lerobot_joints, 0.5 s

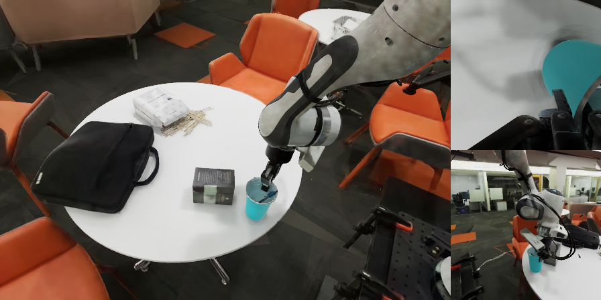R joints 1 34 -7 -128 44 155 -45, 506 -37 94, 1 23 -97, 1 97 23, 9. Camera 396 462 739, 32 -62 -71, -85 -52 7
{"j1.pos": 1.5, "j2.pos": 34.3, "j3.pos": -6.9, "j4.pos": -127.9, "j5.pos": 43.9, "j6.pos": 155.4, "j7.pos": -45.3, "grip.pos": 10}

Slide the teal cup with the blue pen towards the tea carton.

{"j1.pos": 10.6, "j2.pos": 35.4, "j3.pos": -5.0, "j4.pos": -127.1, "j5.pos": 50.6, "j6.pos": 161.7, "j7.pos": -23.7, "grip.pos": 10}
